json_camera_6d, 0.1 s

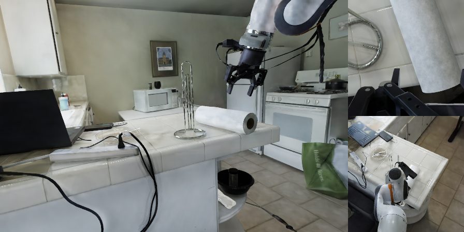R 244 -83 704, -15 87 46, 98 6 21, 79. Camera 539, -7 -98 -19
{"arm": {"position": [0.244, -0.083, 0.704], "rotation": [-0.155, -0.483, 0.862, 0.976, 0.058, 0.208], "gripper": 0.079}}

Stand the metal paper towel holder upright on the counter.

{"arm": {"position": [0.217, -0.097, 0.699], "rotation": [0.077, -0.370, 0.926, 0.987, 0.160, -0.018], "gripper": 0.079}}
